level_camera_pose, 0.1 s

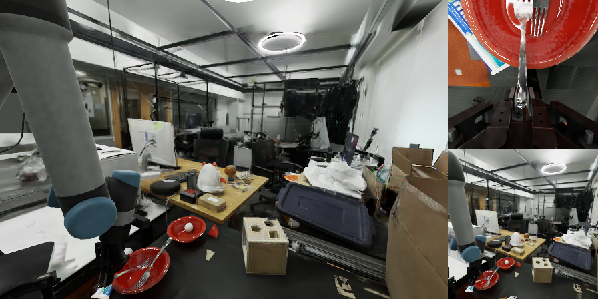R -328 453 396, -14 95 -27, 90 0 -45, 15. Camera 556, 0 19 98, 100 -2 0
R418613349486595473590500455015

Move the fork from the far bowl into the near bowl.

R418618349486595473590500455000
